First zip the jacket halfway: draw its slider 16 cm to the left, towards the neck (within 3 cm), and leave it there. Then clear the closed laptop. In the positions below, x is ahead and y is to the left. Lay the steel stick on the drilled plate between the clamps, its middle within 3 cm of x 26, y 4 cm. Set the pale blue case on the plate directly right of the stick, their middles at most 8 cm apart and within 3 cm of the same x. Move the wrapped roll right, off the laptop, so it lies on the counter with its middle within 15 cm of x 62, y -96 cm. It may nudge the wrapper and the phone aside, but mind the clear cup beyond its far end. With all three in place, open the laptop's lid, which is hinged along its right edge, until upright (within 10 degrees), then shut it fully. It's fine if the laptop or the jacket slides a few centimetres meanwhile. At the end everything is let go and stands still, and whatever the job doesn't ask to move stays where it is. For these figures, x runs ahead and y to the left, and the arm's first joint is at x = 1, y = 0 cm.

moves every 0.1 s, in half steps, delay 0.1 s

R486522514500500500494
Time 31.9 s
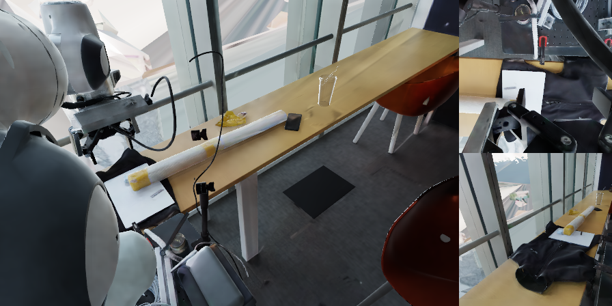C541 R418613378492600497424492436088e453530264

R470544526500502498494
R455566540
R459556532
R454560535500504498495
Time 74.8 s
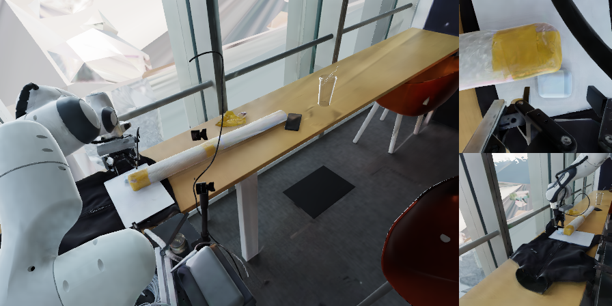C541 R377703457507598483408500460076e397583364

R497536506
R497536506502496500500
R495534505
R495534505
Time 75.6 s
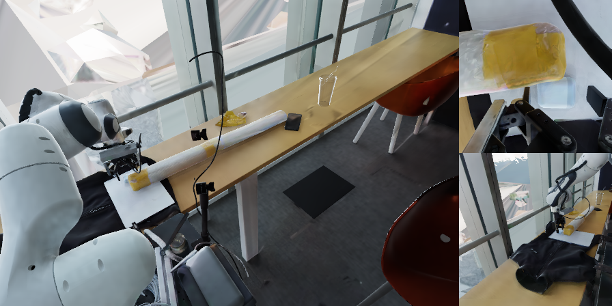C541 R377709456508598483409500459076e396585364

R494516511
R494514511
R494514511
R496514510
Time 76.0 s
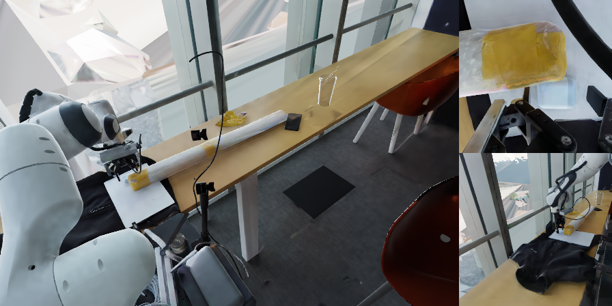C541 R377710456508598483409500459076e396586365

R496510510
R498506510
R499502508
R499500506
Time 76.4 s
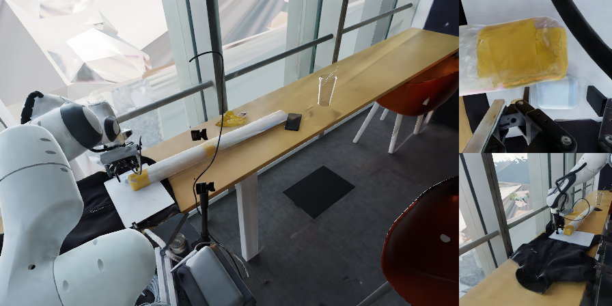C541 R376711456508598484409500458076e396587365

hold
hold
hold
R501498496
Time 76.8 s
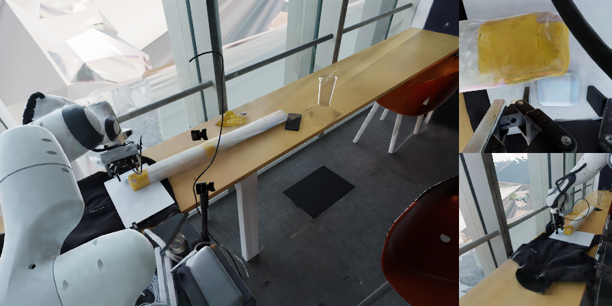C541 R376711457507599484409500458076e396588365

R501498496
R501498496
R501498496
R501498496
R501498496
R503498496500500500460
R503498496500500500460
R502498498500500500460
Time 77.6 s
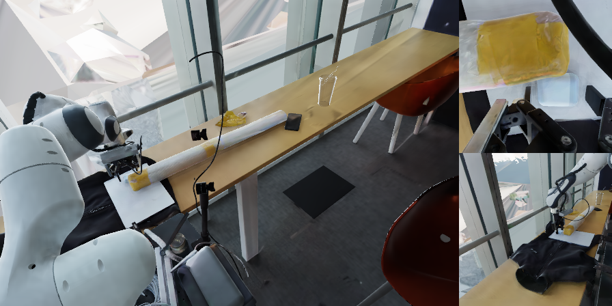C541 R376711457507598484409500458068e397588365

R502498498500500500460
R502498498500500500460
R500498498500500500460
R500498498500500500460
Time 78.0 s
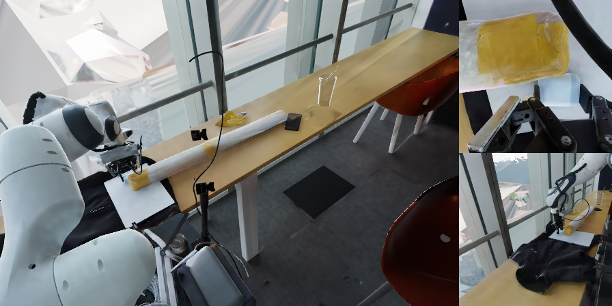C541 R376711457507598484409500458052e397588365

R500498498500500500460
hold
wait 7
R497454506
R494410513
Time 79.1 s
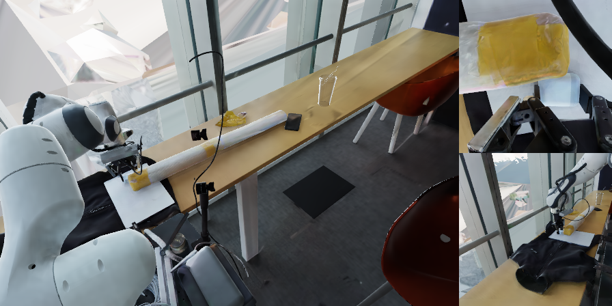C541 R376711457507598484409500459052e397587365

R491372517
R493350517
R501362496
R508384475
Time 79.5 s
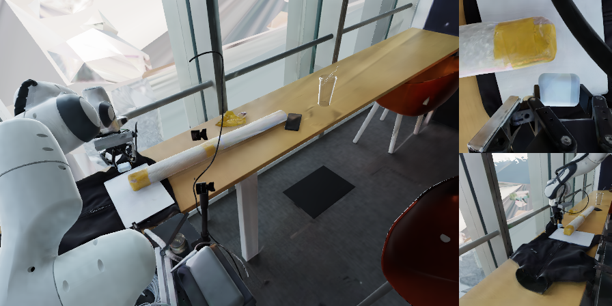C541 R374694460505599485409498458052e398579363

R517428442499498496490
R523460415499496494490
R524482411499496494490
R525492407501494494490
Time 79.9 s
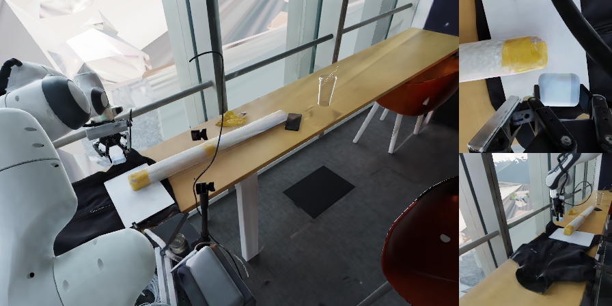C541 R375682454506598483409498458052e399567358

R529494405503494496490
R531494402503494496490
R527492429505496497490
R525490429505496497490
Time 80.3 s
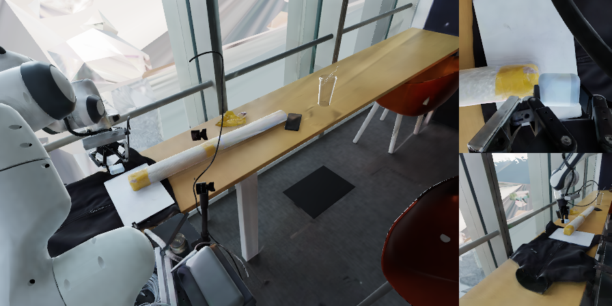C541 R377682440507598481410498456052e399557351

R525490429506494499490
R527492419506494499490
R523492441506496499490
R524488439506496499490
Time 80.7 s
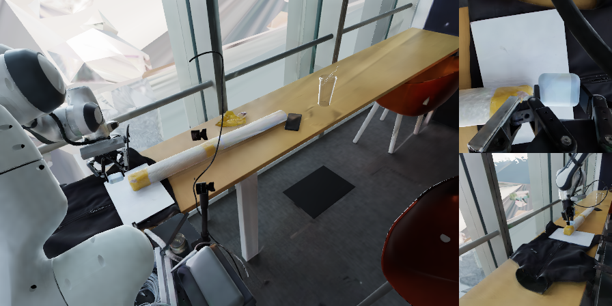C541 R380683427508598481411498454052e400549345

R524488437506496499490
R525488427507494497490
R520488446507496497490
R519488444506496499490
